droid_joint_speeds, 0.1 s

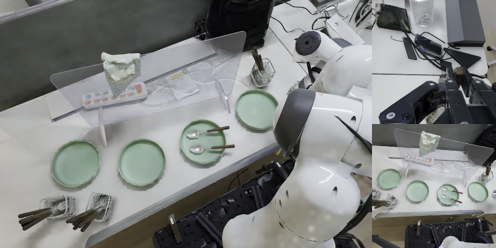R joints -29 20 -26 -116 -70 160 -79, 395 -594 291, 0 -75 -66, -100 0 0, 15. Camera 138 173 1039, 34 -17 -92, -45 -89 0

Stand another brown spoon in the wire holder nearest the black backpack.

[0.00, 0.14, -0.03, 0.04, -0.14, 0.08, 0.19, 1.00]
